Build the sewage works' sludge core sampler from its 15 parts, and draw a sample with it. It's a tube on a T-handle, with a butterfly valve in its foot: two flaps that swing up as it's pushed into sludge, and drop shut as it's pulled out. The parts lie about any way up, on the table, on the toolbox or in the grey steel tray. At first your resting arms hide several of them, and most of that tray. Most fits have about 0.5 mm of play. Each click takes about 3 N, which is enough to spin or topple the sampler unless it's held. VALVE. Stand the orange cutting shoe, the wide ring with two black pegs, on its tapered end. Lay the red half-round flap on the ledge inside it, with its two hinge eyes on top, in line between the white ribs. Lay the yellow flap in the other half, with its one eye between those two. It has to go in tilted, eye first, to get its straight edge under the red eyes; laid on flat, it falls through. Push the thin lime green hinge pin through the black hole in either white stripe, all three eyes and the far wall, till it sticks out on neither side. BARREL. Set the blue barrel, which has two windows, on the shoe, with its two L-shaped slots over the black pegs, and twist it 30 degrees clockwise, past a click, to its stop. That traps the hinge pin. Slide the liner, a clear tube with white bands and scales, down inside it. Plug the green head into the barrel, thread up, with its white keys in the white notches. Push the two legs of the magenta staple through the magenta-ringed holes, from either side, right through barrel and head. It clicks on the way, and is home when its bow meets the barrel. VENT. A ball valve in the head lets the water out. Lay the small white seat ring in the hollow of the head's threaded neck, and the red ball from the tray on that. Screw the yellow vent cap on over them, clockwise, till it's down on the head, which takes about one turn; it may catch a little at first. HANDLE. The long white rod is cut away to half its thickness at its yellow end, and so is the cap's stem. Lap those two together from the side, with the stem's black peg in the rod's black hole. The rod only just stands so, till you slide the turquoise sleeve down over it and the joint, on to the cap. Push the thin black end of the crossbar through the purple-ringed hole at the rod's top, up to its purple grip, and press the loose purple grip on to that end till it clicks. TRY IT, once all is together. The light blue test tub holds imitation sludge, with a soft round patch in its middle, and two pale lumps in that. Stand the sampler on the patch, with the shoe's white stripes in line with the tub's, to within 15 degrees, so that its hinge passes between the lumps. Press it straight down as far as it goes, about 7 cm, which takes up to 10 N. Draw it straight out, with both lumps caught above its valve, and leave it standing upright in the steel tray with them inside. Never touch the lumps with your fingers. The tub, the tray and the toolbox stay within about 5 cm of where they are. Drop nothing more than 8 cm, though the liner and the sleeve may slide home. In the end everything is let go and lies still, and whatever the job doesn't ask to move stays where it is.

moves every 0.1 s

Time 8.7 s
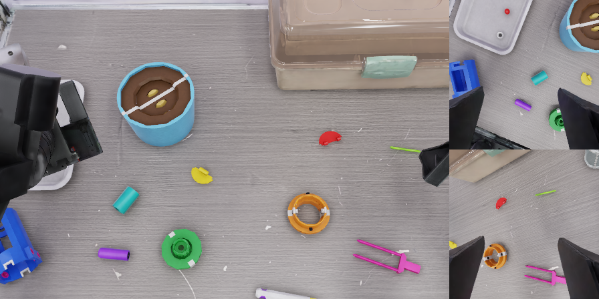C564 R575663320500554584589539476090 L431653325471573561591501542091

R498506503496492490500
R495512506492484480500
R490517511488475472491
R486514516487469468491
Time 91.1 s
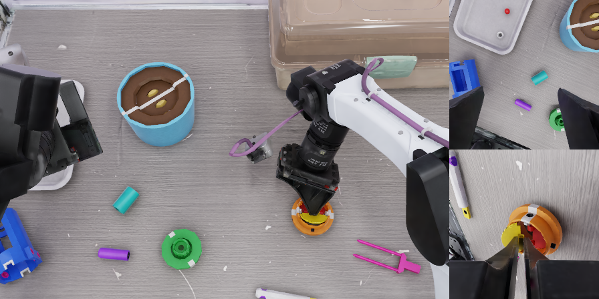C564 R530703315467583455509551586008 L431653325471574561591501542091

R502501500
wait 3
R501502500
R500503501
R500504500
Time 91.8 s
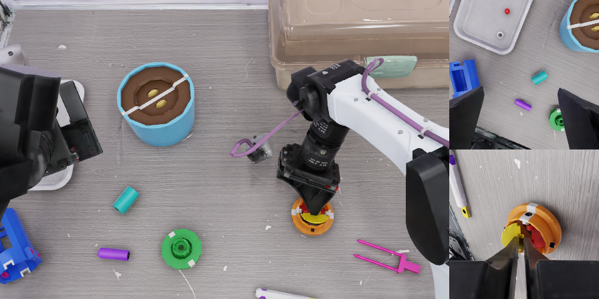C564 R530703315467583455510551586008 L431653325471574561591501542091

R500506500
R500506500
R500507499
R501506498
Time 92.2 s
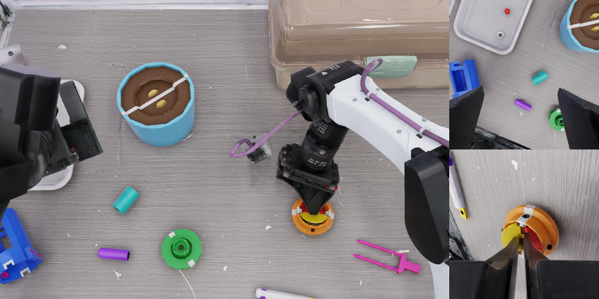C564 R530704315467583455509550586008 L431653325471574561591501542091

R501505498
R501504498
R501503498
R501503498
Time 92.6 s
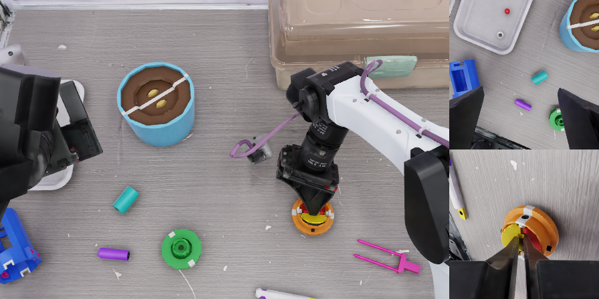C564 R530704315467583455509550586008 L431653325471574561591501542091

R501502498
R501501499
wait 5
R500501499499500499500
R500503499
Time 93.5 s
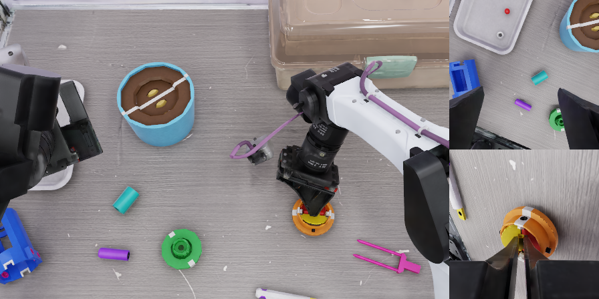C564 R530705315467583455510551586008 L431653325471574561591501542091

R500504500500501499500
R500504502
R499504503505501499500
R498505505508501499500
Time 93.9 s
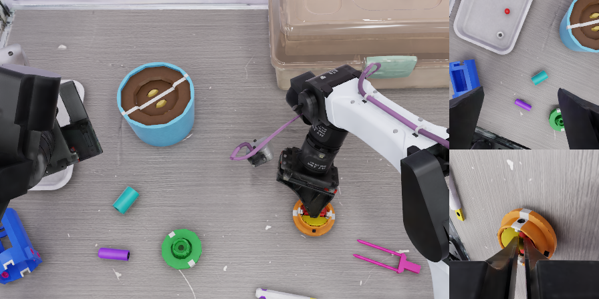C564 R531707315468583454510551585008 L431653325471574561591501542091

R498504506512501499500
R497501507515500499500
R497501508517499498500
R496501508518499498500
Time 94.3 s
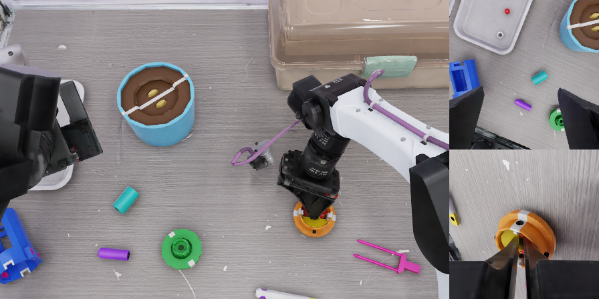C564 R531707314467586462512544589008 L431653325471574561591501542091

R496501508518499498500
R497501509519499498500
R497501509518499498500
R496501509518500498500
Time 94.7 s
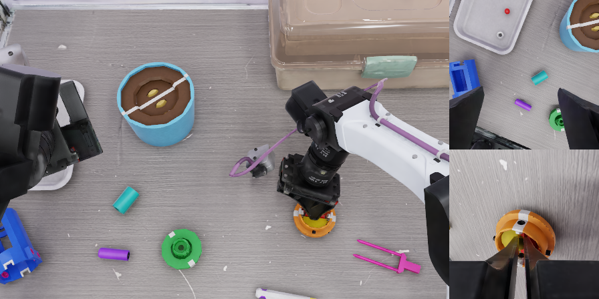C564 R531707314469591473512532594008 L431653325471574561591501542091

R496502509518500498500
R497501509518500498500
R497501509518500498500
R497501509518500498500
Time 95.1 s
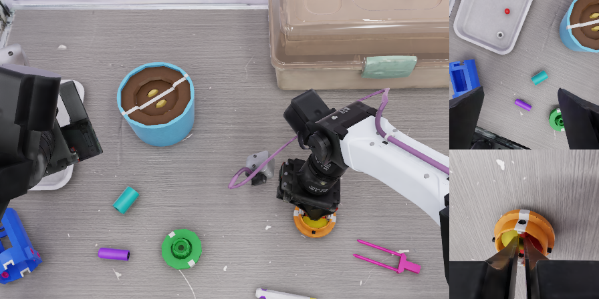C564 R531707314470594484512520597008 L431653325471574561591501542091

R497501509518501498500
R496501509518501498500
R496501509517501498500
R496501509517501498500
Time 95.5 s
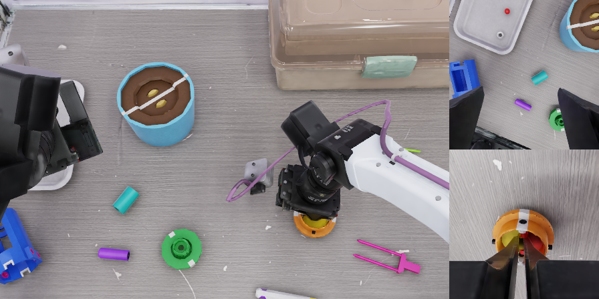C564 R531707313472596495511508599008 L431653325471574561591501542091

R496501509517501499500
R496502510518502499500
R497502506516501499500
R498503502514500499500
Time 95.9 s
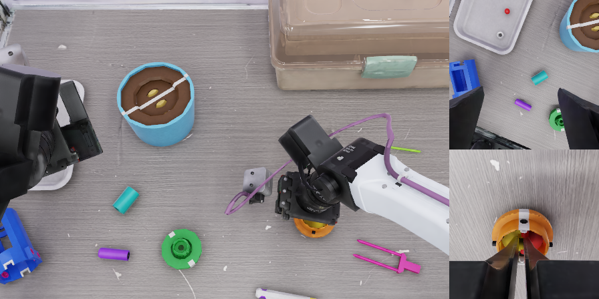C564 R531707313474596507511496599008 L431653325471574561591501542091

R498503502510501499500
R498503503507501500500
R498503503504501500500
R498503503503501500500
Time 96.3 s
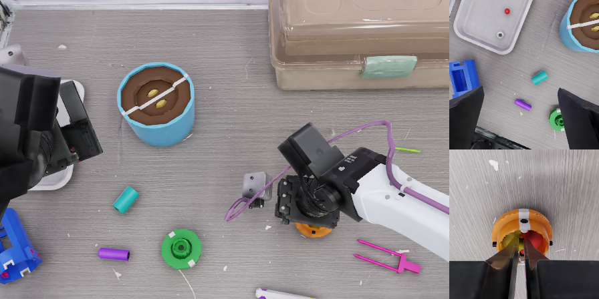C564 R531707313474596511511491599008 L431653325471574561591501542091

R498503503503501500500
R498503503503501500500
R498503503503501500500
R498503503503500500500
R498503502
R498503502
R498503502
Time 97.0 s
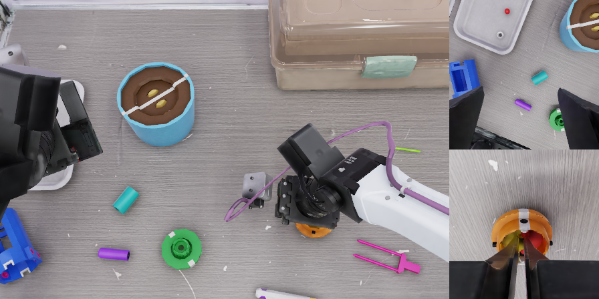C564 R531707313474596512511491599008 L431653325471574561591501542091

R498503502
R498503503
R499503498497502500500
R500503494491503501500
R501503494488504501500
R501502495485505501500
R501502494484505501500
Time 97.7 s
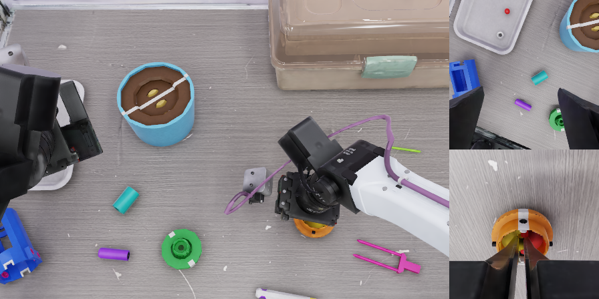C564 R531707313474596506513497599008 L431653325471574561591501542091

R501502493483505501500
R502501493484504501500
R502501492483504501500
R502500492483503501500
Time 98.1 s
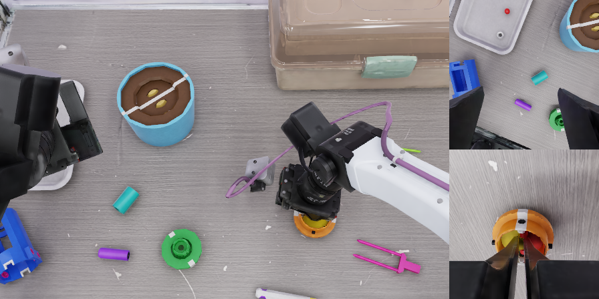C564 R531707313472596495517510598008 L431653325471574561591501542091

R501499492483501502500
R501499492483500502500
R501498492483499502500
R501498492483499502500
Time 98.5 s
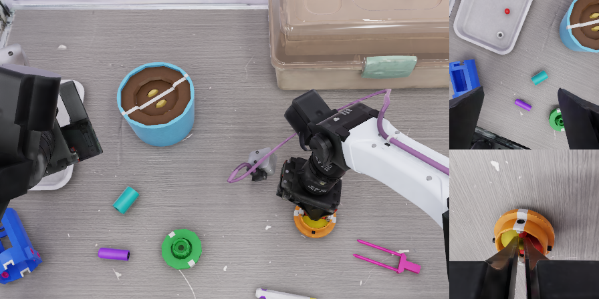C564 R531707314470594483519523595008 L431653325471574561591501542091

R501498492483498502500
R501497492483498502500
R501497492483498503500
R501497492483498503500
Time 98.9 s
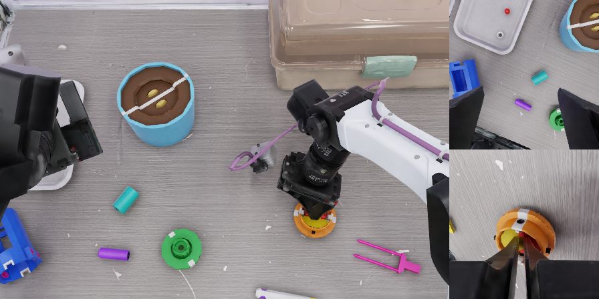C564 R531707314468590471519536591008 L431653325471574561591501542091

R501496492483498503500
R501496492484498503500
R501496493484498502500
R502495494486499502500
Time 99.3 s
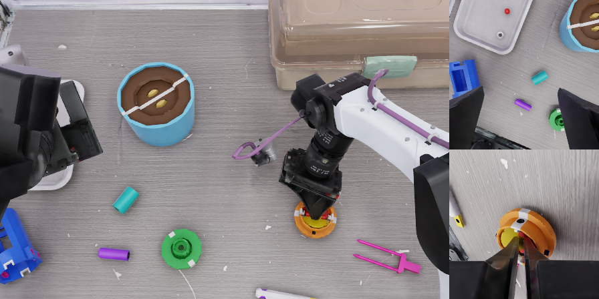C564 R531706314466585460519548586008 L431653325471574561591501542091

R501495497488499502500
R501494498492499502500
R500492500496499502500
R499487500
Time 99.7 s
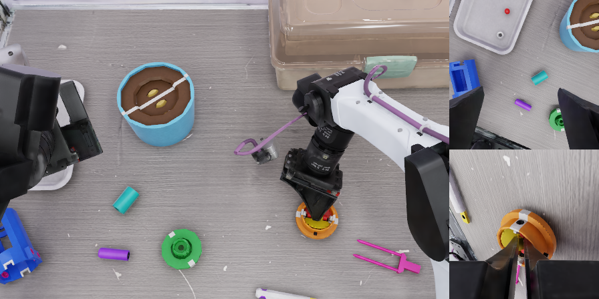C564 R532707313466582454518554582008 L431653325471574561591501542091

R499483500
R498481501
R497478503
R497480504501499503500
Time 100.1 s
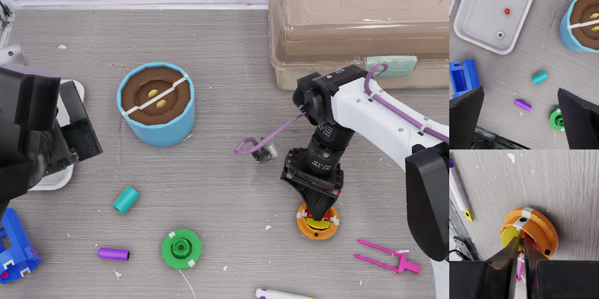C564 R532705313466581453519555581008 L431653325471574561591501542091

R497483504501499503500
R497486503501499503500
R497487503501499503500
R497487504502499503500
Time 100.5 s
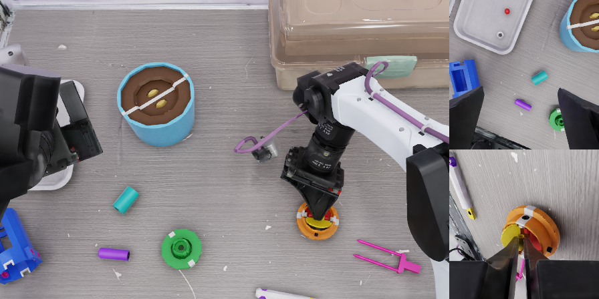C564 R532704313467581452519555581008 L431653325471574561591501542091

R497488504502499503500
R497489504502500503500
R497492502
R498493501
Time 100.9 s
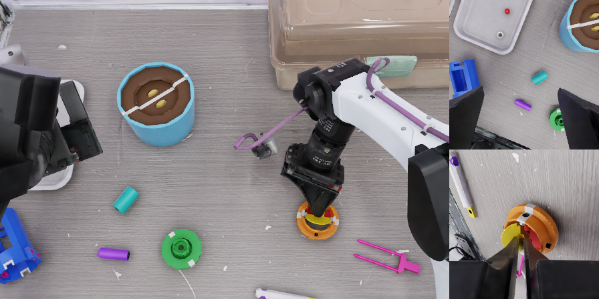C564 R532703314466581453518555582008 L431653325471574561591501542091

R498494500
R497495500
R497495501
R497496501
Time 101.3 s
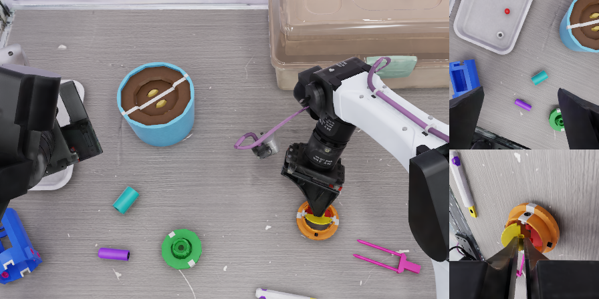C564 R532702314466581453517555582008 L431653325471574561591501542091

R498497500
hold
hold
hold
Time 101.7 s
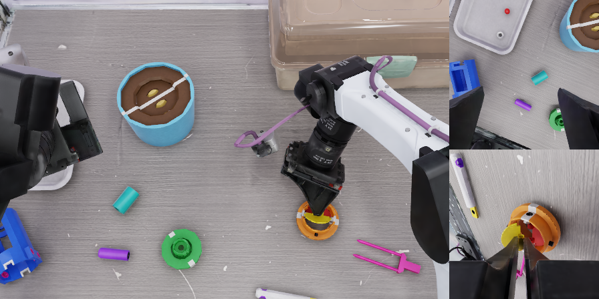C564 R531701314465581454517554582008 L431653325471574561591501542091

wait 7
R501504500501500500500
R502507499503500500500
R503508497
R504507496
R503506498
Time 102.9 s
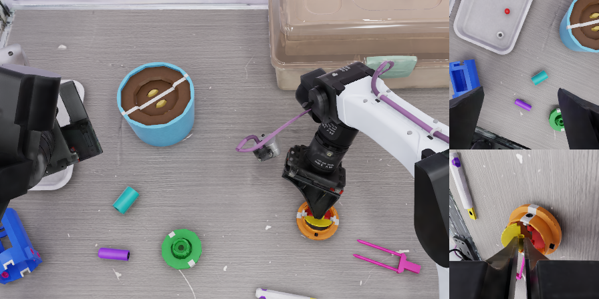C564 R532702313464582455516553583008 L431653325471574561591501542091

R502506499500500499500
R502505499
R502504499
R502504499
R502504499
R502504499
R502504498
R502503498
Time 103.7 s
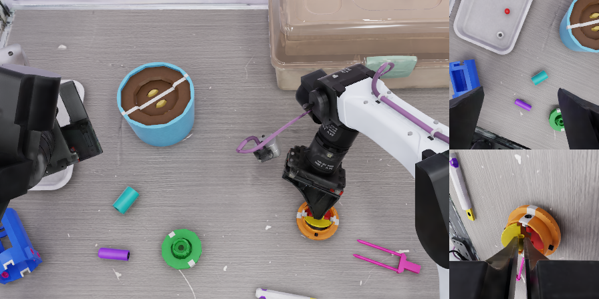C564 R532703313464582455516553583008 L431653325471574561591501542091

R502503498
R502502500
R502502500
R502502500
R501502500
R501502500
R501502500
R501502500
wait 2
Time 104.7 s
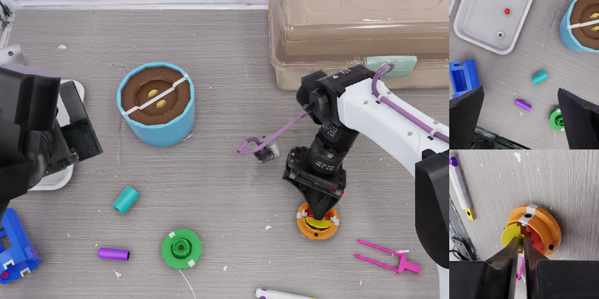C564 R532703313464582455517553583008 L431653325471574561591501542091

hold
R500503500
R500504500
R500505500
R500505500
R500504499
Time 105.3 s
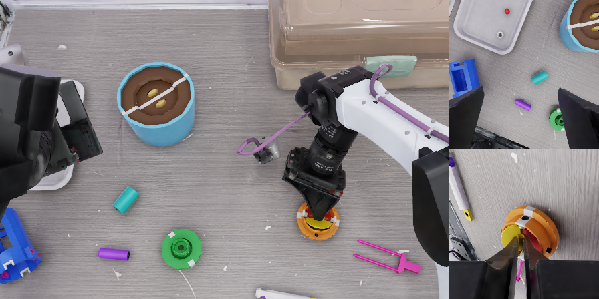C564 R532705313465582455517553583008 L431653325471574561591501542091

R500504499
R500503499
R500502499
hold
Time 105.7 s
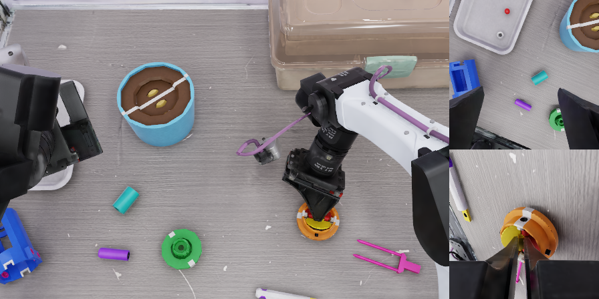C564 R532705313465582455517553583008 L431653325471574561591501542091

hold
hold
hold
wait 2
R500502501502500500500
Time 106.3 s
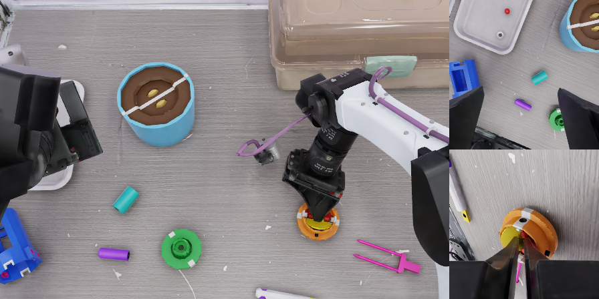C564 R532706313465582455517553583008 L431653325471574561591501542091

R499504504505501500500
R499504505508501499500
R499502507511501499500
R499501507514500498500
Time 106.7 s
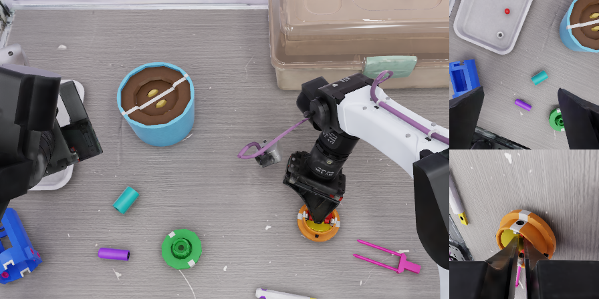C564 R533707312464583458519551584008 L431653325471574561591501542091

R499501507515499498500
R498500507516499497500
R498499507515499497500
R498500508516499497500
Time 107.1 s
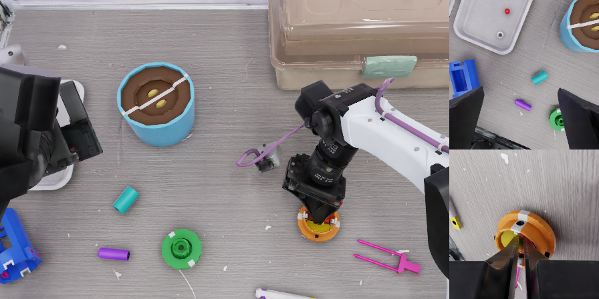C564 R532707312466588467520541589008 L431653325471574561591501542091

R498500508515499497500
R498500508516499498500
R498500508516499497500
R499499504514498498500
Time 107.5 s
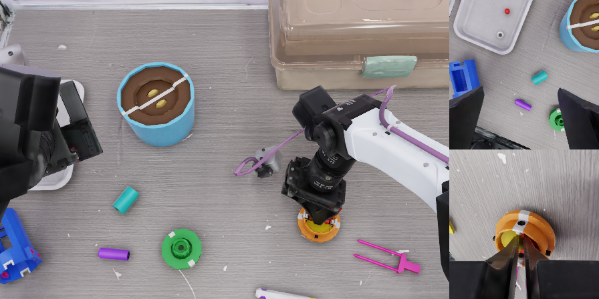C564 R533707312468592476520531593008 L431653325471574561591501542091

R500499501512498497500
R500499501509499498500
R499499502506499498500
R499499503504499499500
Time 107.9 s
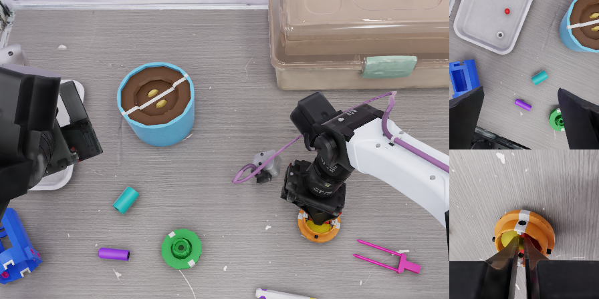C564 R533707312469593482520525595008 L431653325471574561591501542091

R499499502503499499500
R500499502503499499500
R500499501503499499500
R499500504507502498500
R499500507510504497500
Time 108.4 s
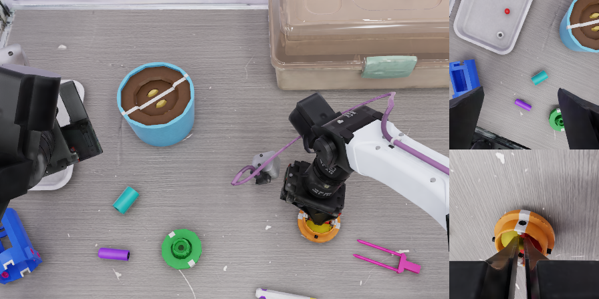C564 R532707312470594484520522595008 L431653325471574561591501542091

R500500507511505497500
R500501507511506498500
R500501507511506498500
R500501506511506499500
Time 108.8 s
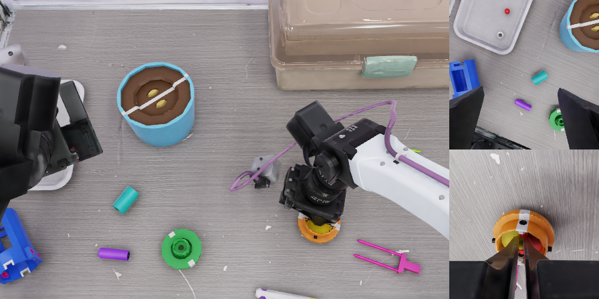C564 R533707311473596494524513596008 L431653325471574561591501542091

R500501507511505498500
R500501507511505498500
R500501507511504498500
R500501507511503498500
